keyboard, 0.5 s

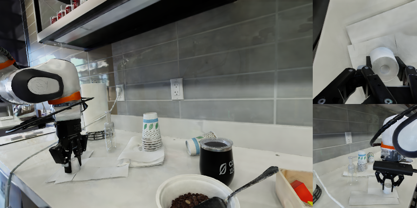R -296 238 496, -2 100 1, 24 0 97, 36. Camera 268, -1 9 100, 100 6 0

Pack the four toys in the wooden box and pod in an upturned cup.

> x36
